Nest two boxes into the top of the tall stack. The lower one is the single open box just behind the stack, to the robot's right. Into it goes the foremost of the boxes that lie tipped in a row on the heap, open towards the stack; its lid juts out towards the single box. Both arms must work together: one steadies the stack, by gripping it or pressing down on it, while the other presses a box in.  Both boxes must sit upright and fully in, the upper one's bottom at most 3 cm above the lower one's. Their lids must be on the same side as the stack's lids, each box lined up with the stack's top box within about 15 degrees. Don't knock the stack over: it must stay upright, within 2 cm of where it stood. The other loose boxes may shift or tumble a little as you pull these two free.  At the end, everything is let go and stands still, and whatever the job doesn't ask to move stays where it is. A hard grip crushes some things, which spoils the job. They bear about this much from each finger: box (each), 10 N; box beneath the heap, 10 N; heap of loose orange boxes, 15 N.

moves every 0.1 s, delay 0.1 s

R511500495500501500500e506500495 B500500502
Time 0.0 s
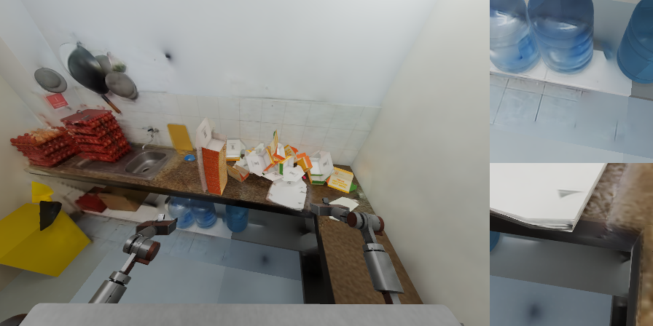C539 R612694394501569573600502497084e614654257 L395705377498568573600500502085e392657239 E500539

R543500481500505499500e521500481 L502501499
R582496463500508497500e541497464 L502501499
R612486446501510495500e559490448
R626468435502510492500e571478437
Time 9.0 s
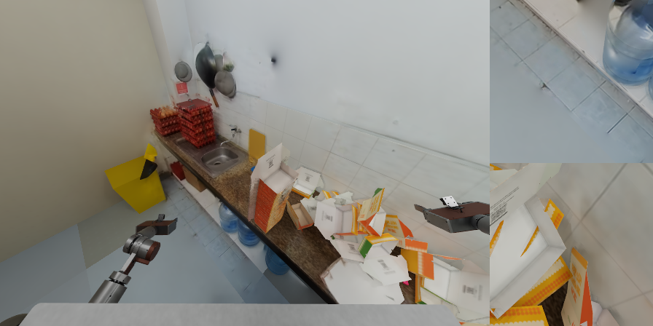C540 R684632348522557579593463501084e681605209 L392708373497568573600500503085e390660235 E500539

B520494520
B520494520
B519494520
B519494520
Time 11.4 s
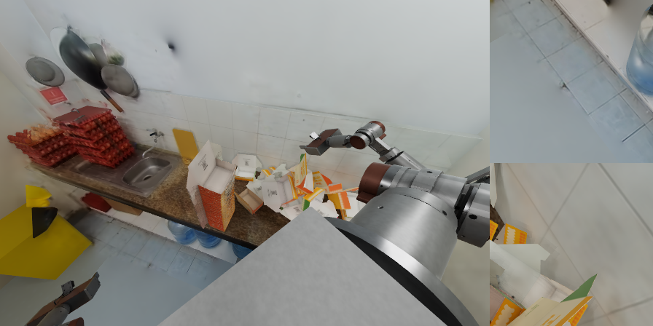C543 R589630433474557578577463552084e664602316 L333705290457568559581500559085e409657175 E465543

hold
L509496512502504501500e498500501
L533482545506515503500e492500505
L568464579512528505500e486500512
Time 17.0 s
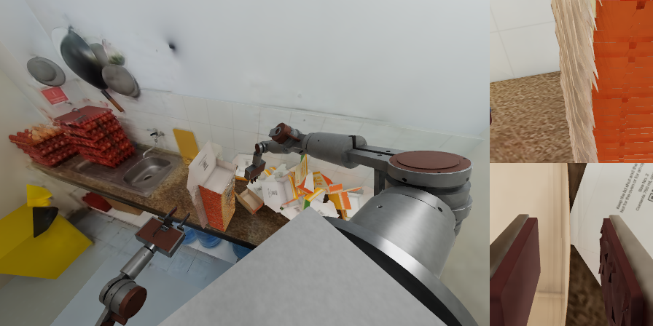C543 R518720436493600501574504567020e557596380 L433658345535517592591516462058e396655193 E464543

R499513499 L503501507
R499515499 L504501508
R499516498 L503501508
R499516496500501499500e491523482 L503501508
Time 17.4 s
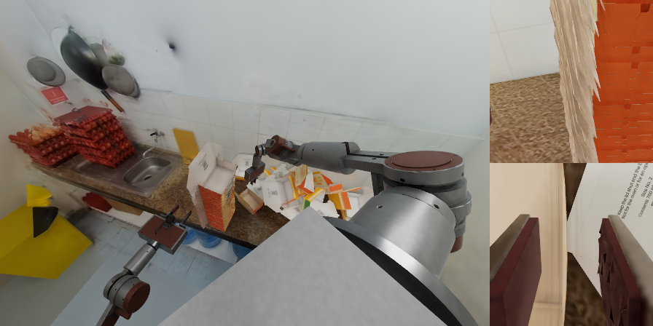C543 R517724437493600501574504567020e552605374 L434659347535517592591516462058e397655196 E464543

R499516497 L503501508
R499510500 L502500505
R499511501 L502502505
R500513501 L503501508
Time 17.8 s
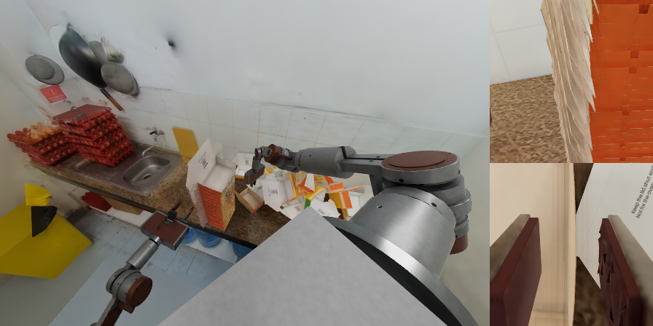C544 R515730431494600501573504568020e548613367 L435659346535517592591516462058e398658195 E464543

R500515500 L503502509
R500515500 L503502508
R499514500 L503502507
R499512501 L503501507
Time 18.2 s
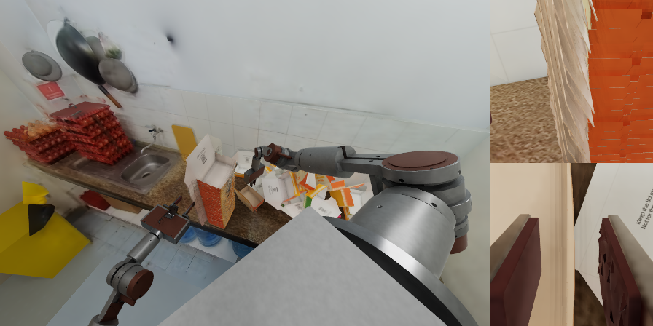C544 R514728433494600500573504569020e549611369 L437652349534517592592516463058e403656199 E464543

R500511500 L502501506
R500510500 L502501505
R499509500 L502501505
R499509500 L502503505
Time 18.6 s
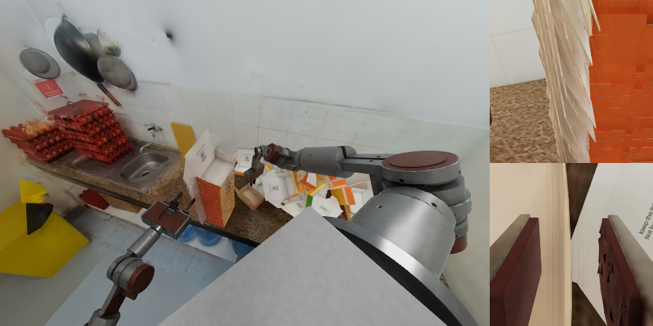C543 R513726433494600501572504569020e548610368 L437647351534517593592516463058e403654201 E464543

R500507500 L501500504
R500508500 L501501503
R500506500 L501501503e494504505
R500506501 L502501503e494505505
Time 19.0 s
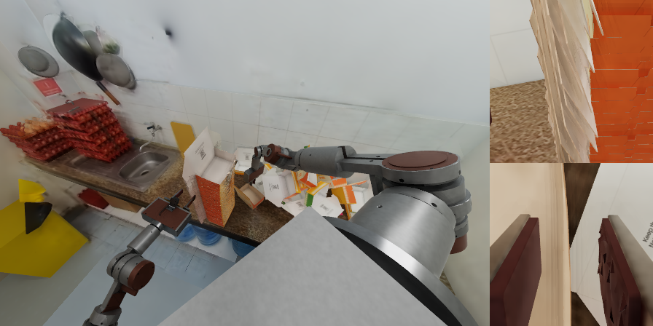C543 R516728432494600501574504568020e550611367 L440645353535516592591515462058e404656204 E464543

R499505500 L501500503
R499505500 L501501503
R500504500 L501501502
R500504501 L500501502
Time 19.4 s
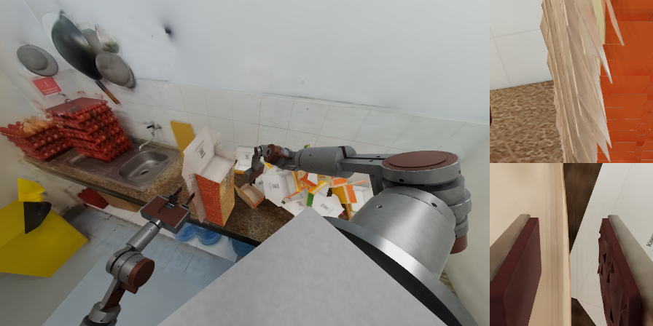C543 R516728432494600501574504568020e550611367 L439644354535516592592516463058e402655205 E464543

R500504501 L500501502
R500503500 L501500502
R500503500
R500503500 L501501501e493502502
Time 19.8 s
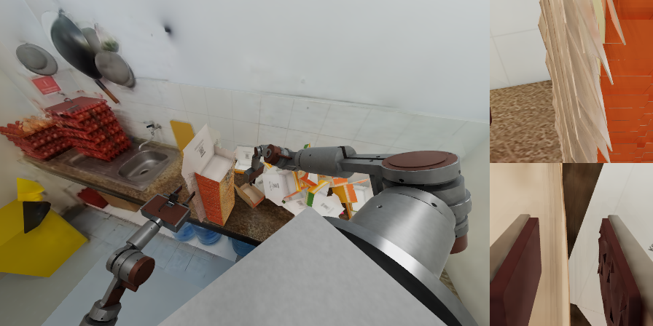C543 R513721434494600501574504568020e548605370 L437636357535517592591516463058e400648209 E464543

R500503500 L500501502e492500502
R500503500
R500503500 L500500501
R499503501 L501501501
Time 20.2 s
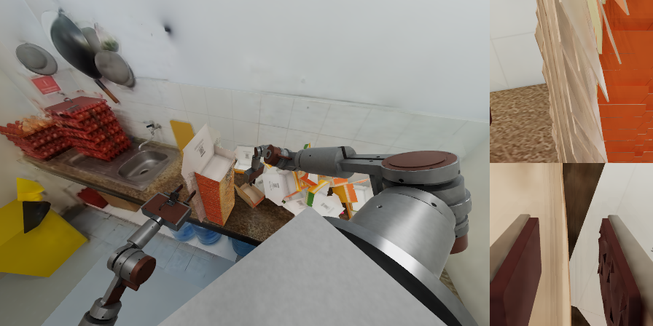C543 R513721434493600501574504568020e548605370 L438635358535516592592515463058e399648210 E464543

R499504501 L501502502
R500503500 L501500502
R500503500 Le495502502
Le495500501
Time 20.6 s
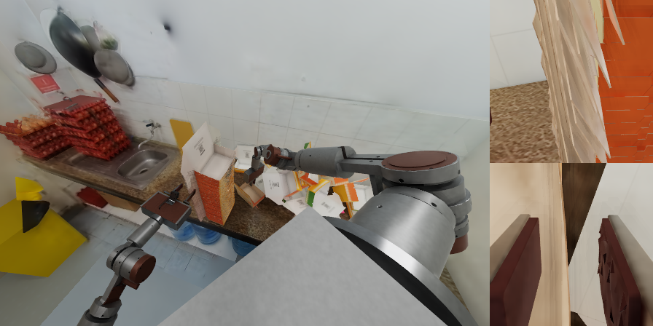C544 R520727431494600501573504568020e555611367 L445639356534516592592515463058e406653208 E464543

hold
hold
hold
R500501500500501500486 L500501501500500499460
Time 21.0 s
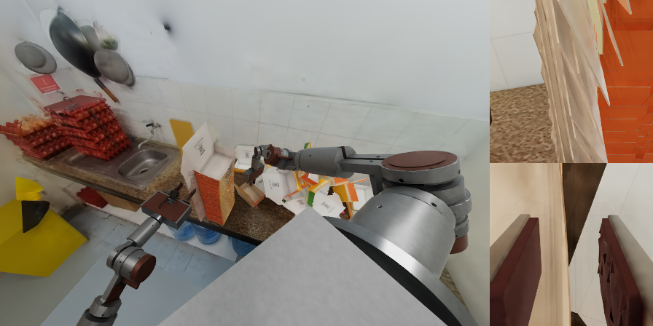C544 R520727432494600501573504568020e555611367 L445639356535516592592515463058e406653208 E464543

R500501500500501500486 L500501500500500499460
L500500500500500500475
L500501500500500500491
L500501500500500500495
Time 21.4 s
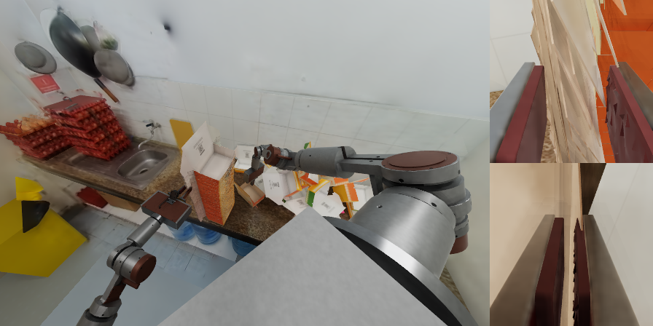C544 R520727432494600501574504567003e555611367 L445639356535516592592515463019e406653208 E464543

hold
hold
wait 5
R500500500500500500521
R500500500500500500521
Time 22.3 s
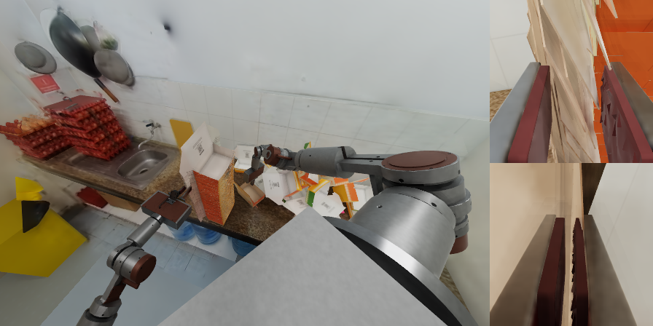C544 R520727432494600501574504567009e555611367 L445639356535516592592515463016e406653208 E464543

R500501500500500500507
hold
hold
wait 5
R500500500500500500482
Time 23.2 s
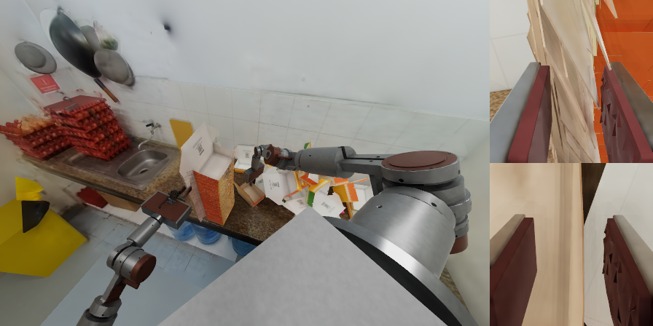C544 R520727432494600501574504567023e555611367 L445639356535516592592515463016e406653208 E464543

R500500500500500500482
R500500500500500500495
hold
hold
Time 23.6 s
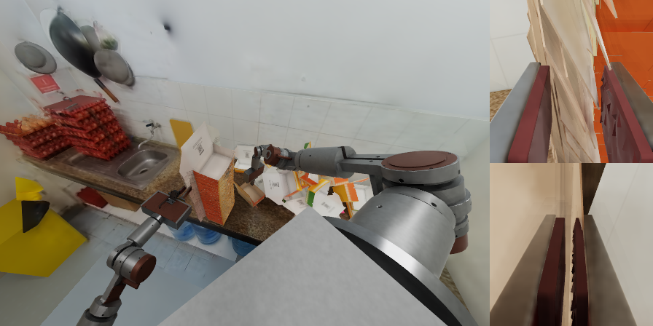C544 R520727432494600501574504567002e555610368 L445639356535516592592515463016e406653208 E464543

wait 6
R499498501e500498501
R497491506501501500500e500491506
R494481513501504500500e500482511
R490468522502506501500e500474515
R489459525503506501500e501462520
